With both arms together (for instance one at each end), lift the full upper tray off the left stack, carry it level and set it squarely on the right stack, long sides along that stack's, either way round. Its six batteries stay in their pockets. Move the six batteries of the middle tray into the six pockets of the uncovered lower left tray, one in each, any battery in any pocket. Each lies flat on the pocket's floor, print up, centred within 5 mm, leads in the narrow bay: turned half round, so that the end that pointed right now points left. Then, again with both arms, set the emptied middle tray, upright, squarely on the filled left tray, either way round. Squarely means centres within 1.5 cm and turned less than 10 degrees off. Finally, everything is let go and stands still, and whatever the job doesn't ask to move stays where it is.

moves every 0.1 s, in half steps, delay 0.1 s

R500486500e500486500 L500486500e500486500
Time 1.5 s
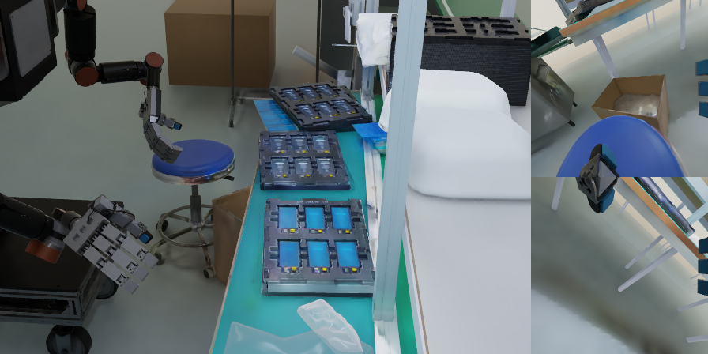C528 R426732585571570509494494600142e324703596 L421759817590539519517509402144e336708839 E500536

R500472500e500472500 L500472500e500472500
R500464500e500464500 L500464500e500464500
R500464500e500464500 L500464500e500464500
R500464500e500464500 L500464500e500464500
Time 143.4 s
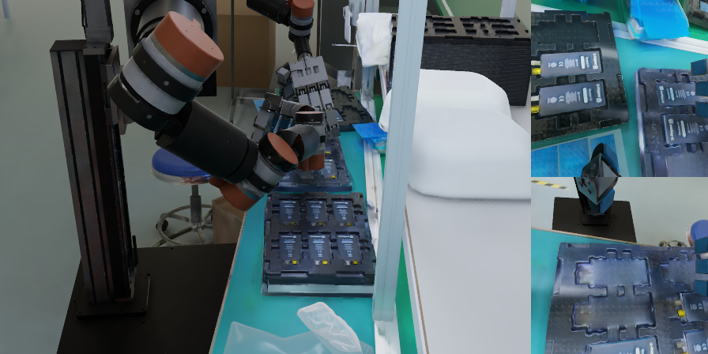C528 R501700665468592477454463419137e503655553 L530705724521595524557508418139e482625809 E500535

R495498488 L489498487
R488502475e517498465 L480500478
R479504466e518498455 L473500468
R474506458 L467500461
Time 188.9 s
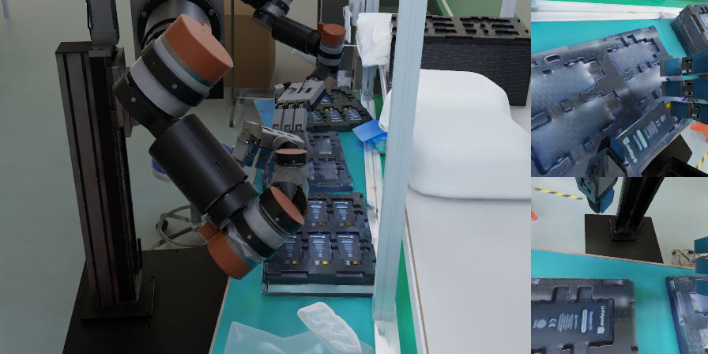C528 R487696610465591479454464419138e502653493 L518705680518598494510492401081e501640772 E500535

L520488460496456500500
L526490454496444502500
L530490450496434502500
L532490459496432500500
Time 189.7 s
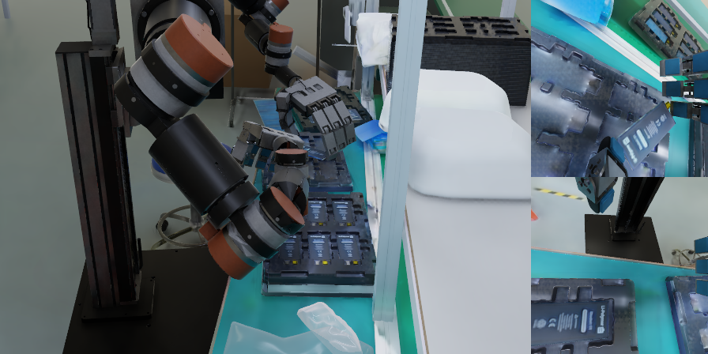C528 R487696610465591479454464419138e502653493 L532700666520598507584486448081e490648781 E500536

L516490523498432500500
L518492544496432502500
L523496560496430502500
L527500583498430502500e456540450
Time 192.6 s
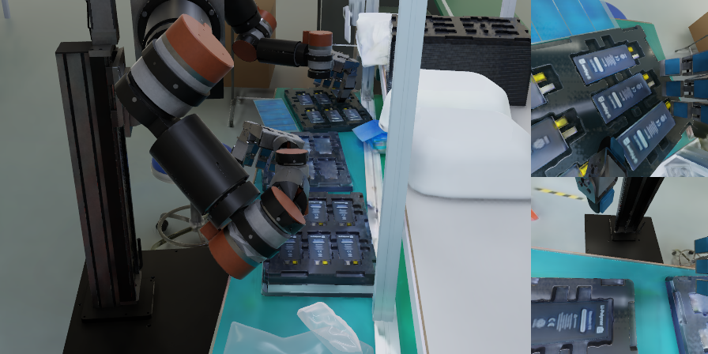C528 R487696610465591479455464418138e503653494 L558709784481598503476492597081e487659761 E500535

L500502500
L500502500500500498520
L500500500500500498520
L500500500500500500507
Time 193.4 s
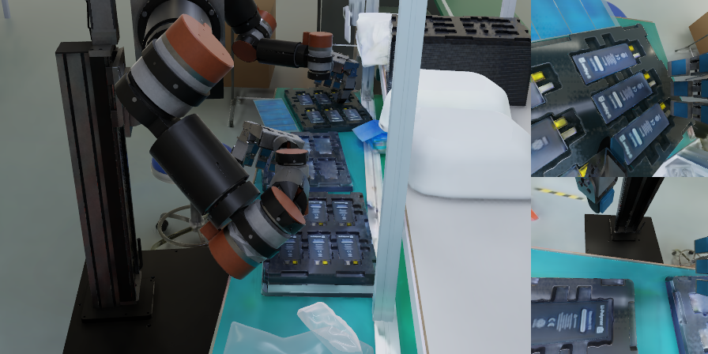C528 R487696610465591479455464418138e503653494 L558709784481598504476492597093e487660760 E500535

L500498500500500500514
L500490500500500500512
L500482500500500500507
L500478500
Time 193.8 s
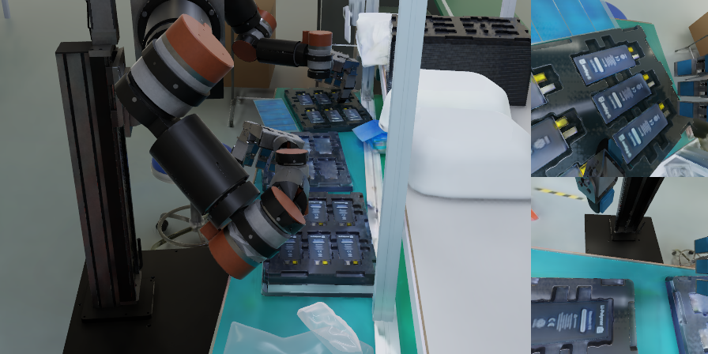C528 R487696610465591479455464418138e503653494 L558708784481598503476492597109e487659761 E500536

L500476500
L502486500
L502496500
hold
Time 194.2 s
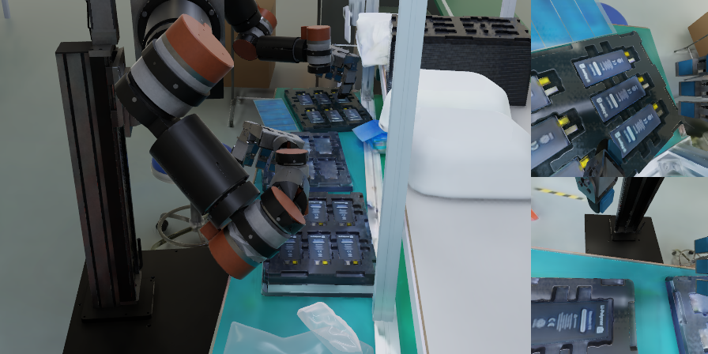C528 R487696610465591479455464418138e503653494 L558704784481598504476492597110e487659762 E500536

hold
B495502503
B490503505
B485505508
B482506508
B480507509
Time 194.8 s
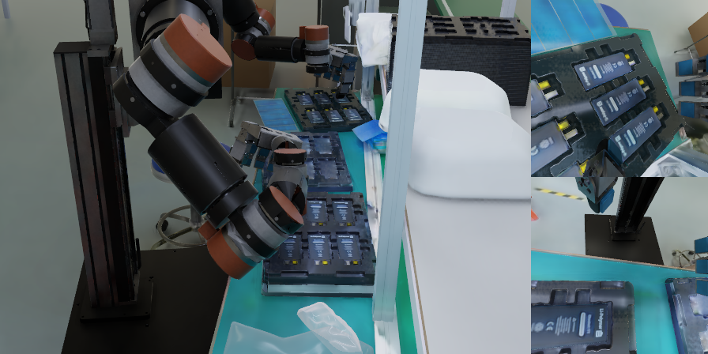C528 R486696610465591479455464418138e502653494 L556704785481598503475492597110e485659763 E500536

B480507510
B480508511
B481508511
B481508511
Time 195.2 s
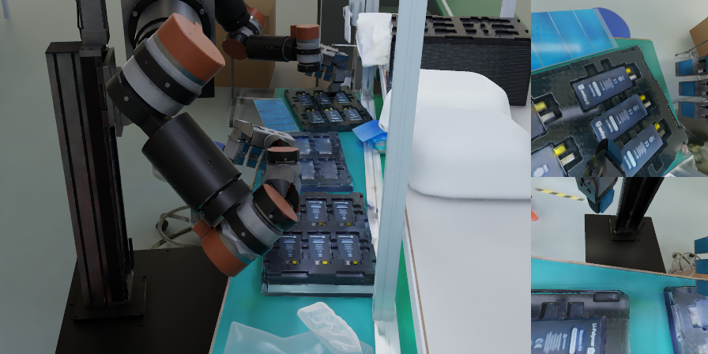C528 R482696612465591479456464417138e499653496 L549704788481598503474492596110e479659764 E500536

B481508511
B481508511
B480508510
B480508510
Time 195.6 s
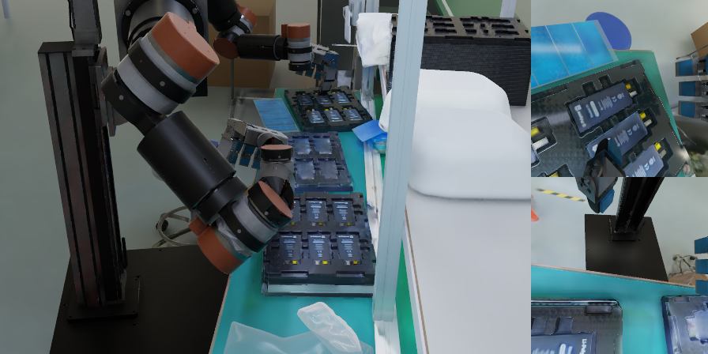C528 R477696614466591478458464417138e497653498 L542704791481598503472492596110e472659766 E500536

B480508511
B480508511
B481508511
B481508511
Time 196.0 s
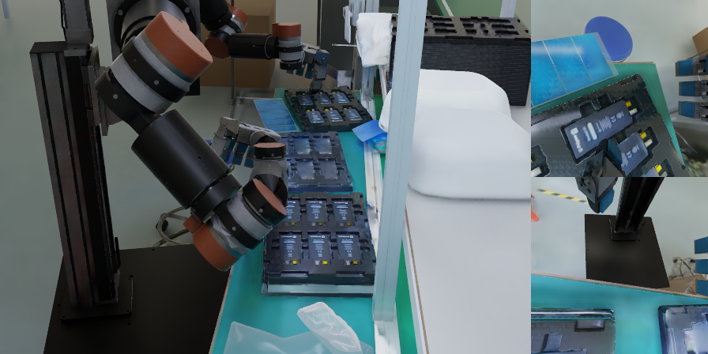C528 R473696616466591477459464416138e495653501 L534704794481598502470492595110e464659768 E500536

B481507510
B481507510
B481507511
B481508511
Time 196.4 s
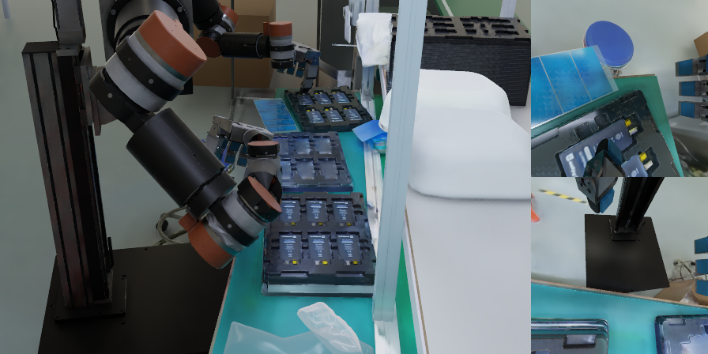C528 R469696618467591477461464415138e493653503 L527704797481598502469492595110e457659770 E500536

B481508511
B481508511
B480508511
B480508510
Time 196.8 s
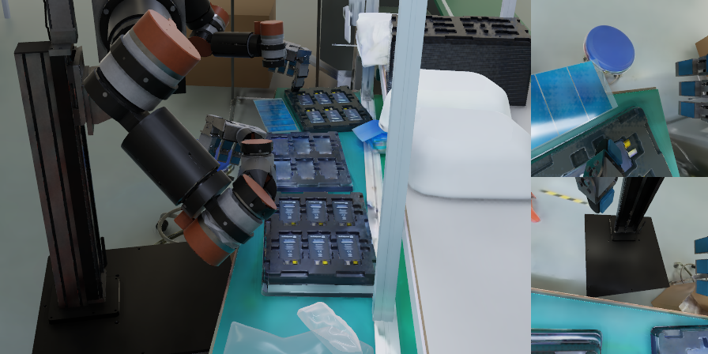C528 R464696619467591476462464415138e490653505 L519704799481598502467492594110e450659771 E500536

B480508510
B480508511
B481508511
B481508511
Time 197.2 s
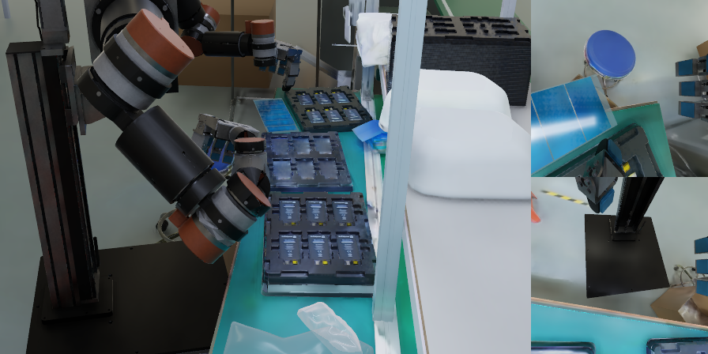C528 R460696621467591476464464414138e488653507 L511704802481598501465492593110e443659772 E500536

B481508511
B481508510
B481508510
B481508511
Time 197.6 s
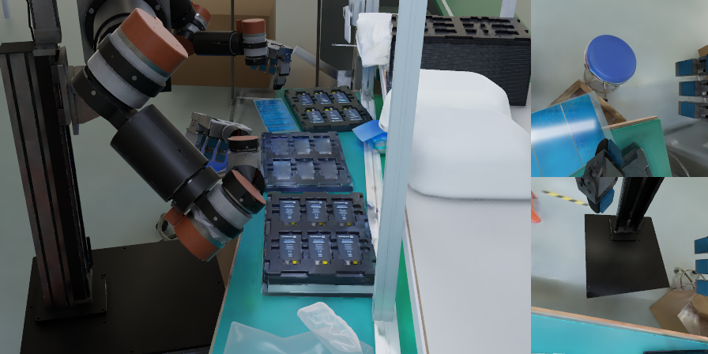C528 R455696623468591475466464413138e486653509 L504704804481598501463492593110e436659774 E500536

B481508511
B481508511
B481508511
B481508511
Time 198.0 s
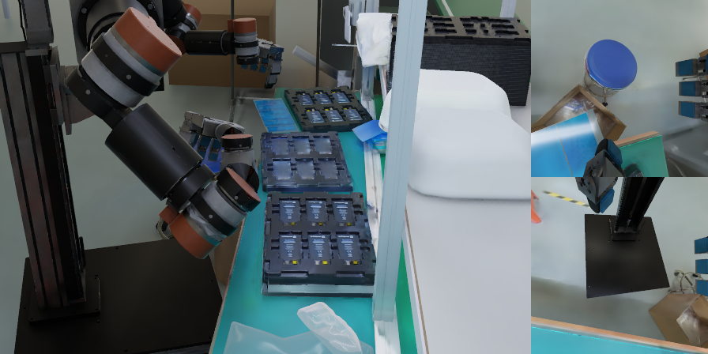C528 R451696624468591474467464413138e483653511 L496704807481598501462492592110e429659775 E500536

B481508511
B481508511
B480508510
B480508510
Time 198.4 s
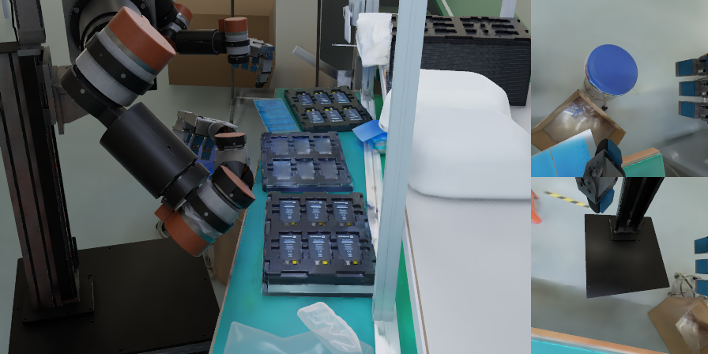C528 R447696626469591474469464412138e481653513 L488704809481598500460492591110e422659776 E500536

B485506508
B490505506
B495503504
hold
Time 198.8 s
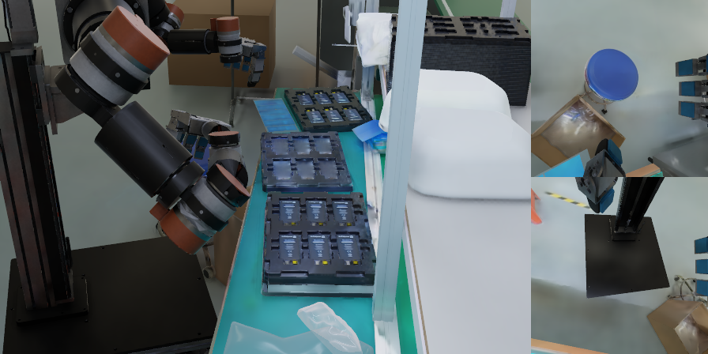C528 R443696627469591473470464412138e479653515 L482704811481598500459492591110e416659777 E500536

hold
hold
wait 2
R510502515502506499500 L510500492500508500500
R521504531503512497500 L521500483500516500500
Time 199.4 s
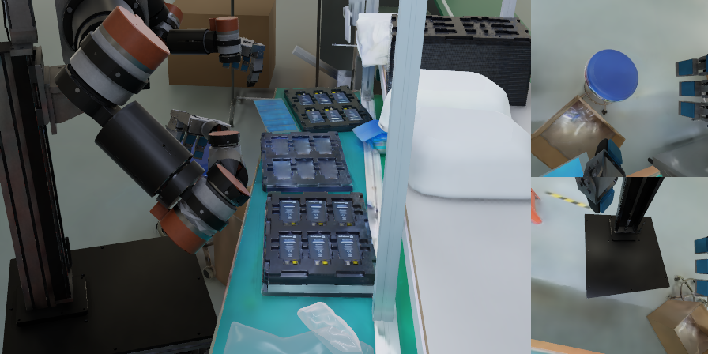C528 R443696628469592474469465412138e479653516 L482704811481598500460492591110e415659777 E500536

R542504557503524490500 L538498461501530502500
R562504577504536485500 L555496443501542502500
R581504589506546479493 L567492417499554502500
R596504595504552476493 L573490396499564502500
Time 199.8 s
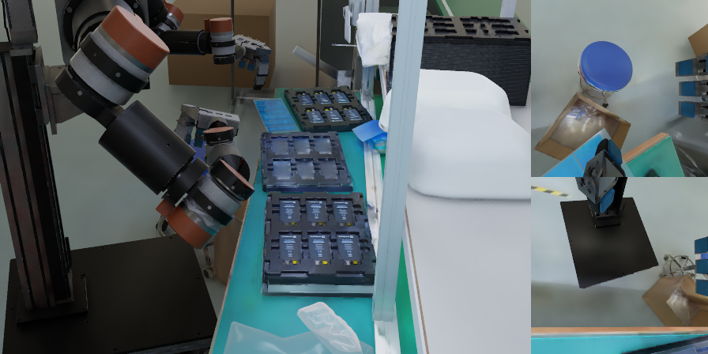C528 R455697641473595483447471421136e481653523 L492703800480598506485491598110e414659778 E500536

R601502578501554475495e531486590 L567490377499566502500
R601500561498556477500e509500588 L560488367499566502500
R593502540494554476493 L544492357500566500500
R586504526494552478500 L531494353502564501500
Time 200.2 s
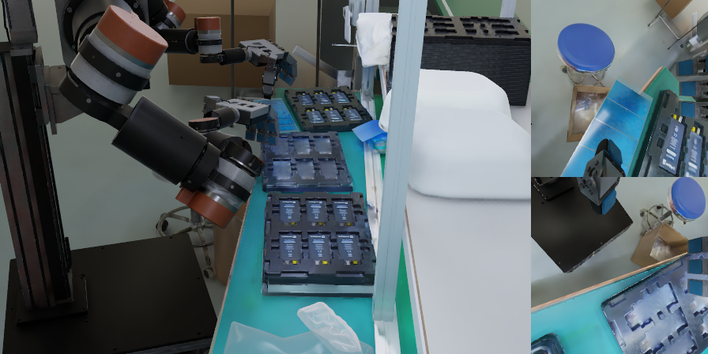C528 R479698656487599492414484451124e485653540 L505701773484598514535492593111e413658780 E500536

R577508507491550481496 L515500349501562502500e512486508
R569510492490550483500 L506504346499560502500e518484503
R556514478488548484495 L490508348502558501496
R546516469486548484500 L480512349502558501500
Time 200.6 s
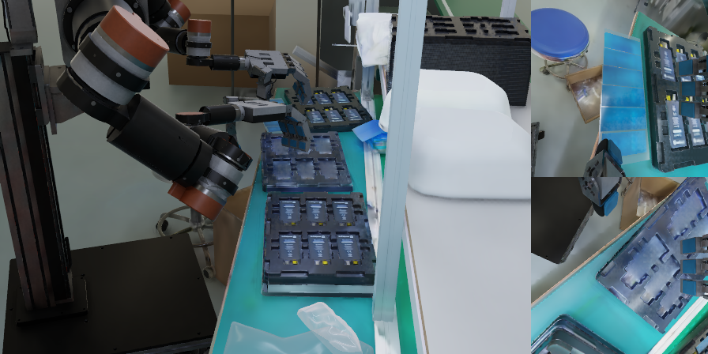C528 R496700656498599487401497489115e478657555 L508702740492597521573492568111e415656781 E500536

R532514467489542489500 L474512368502550501500
R521512469490534491500 L473508389502542501500
R513508477491524493500 L478506421500528500500
R504506485495514496500 L484504452500518500500
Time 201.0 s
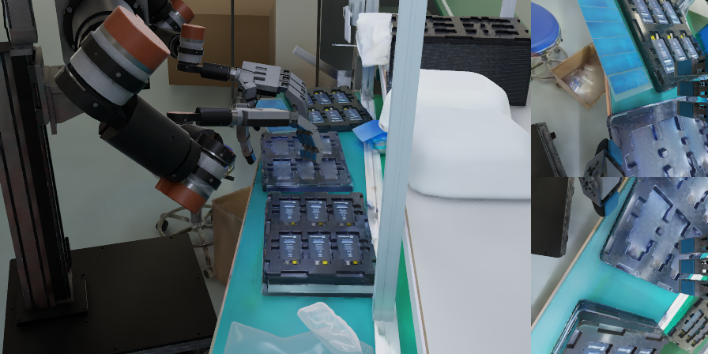C528 R503702649502598478402506518112e470660565 L503704714499597524592491538107e416656779 E500536

R502502492498506499500 L490502476499508502500e508492500
L497500495
hold
hold
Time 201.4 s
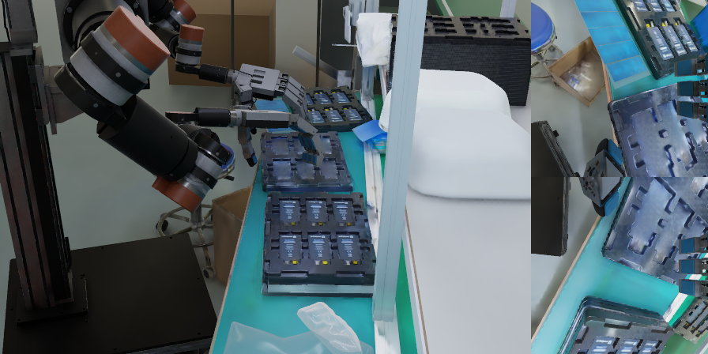C528 R504703647502597477403507522112e468660567 L501704709500597524594492533107e418655779 E500536

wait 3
R502512499501500498495 L502512499501502498500
R505524495501500498495 L505524497
R507528491 L503528497
R507526491 L501526496
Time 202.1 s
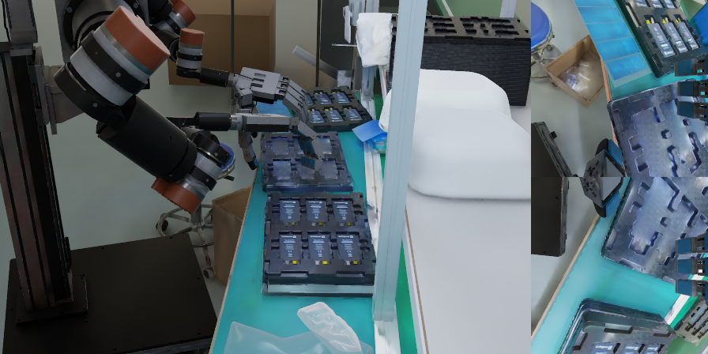C528 R504706647502597477403508522105e468661566 L502707709501597524594491532108e417656778 E500535

R504524495499498498495 L503524497501502498494
R502522499499498498495 L503522497501504498494
R504514501 L502516499
R504506501499498498500 L502508501501502498500
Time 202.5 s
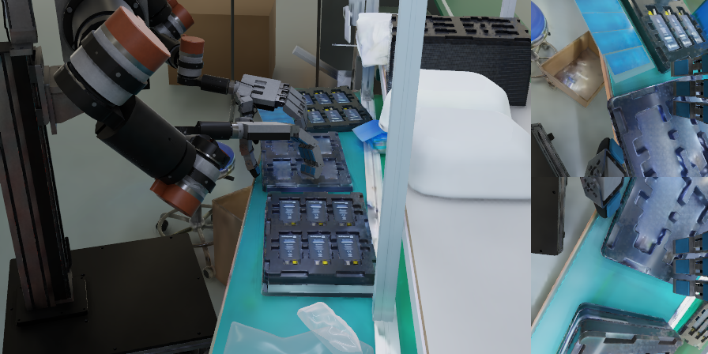C528 R505711646504597477403509521100e467661565 L503712708503597524595490531099e415658776 E500535

R504504501501496496492 L502504499499502498492
R504502501501496496492 L502504499501502498493
R506502502499496496473 L504504499501504496473
R509500505499494496476 L507504498501506496475
